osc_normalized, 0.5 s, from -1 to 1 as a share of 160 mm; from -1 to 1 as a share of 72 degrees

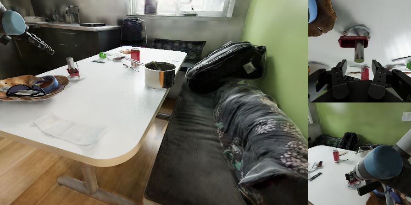R 451 396 161, 69 -18 -71, 25 97 0, 50. Camera 200 -498 330, 67 55 -50, 65 -76 4

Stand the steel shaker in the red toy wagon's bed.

done
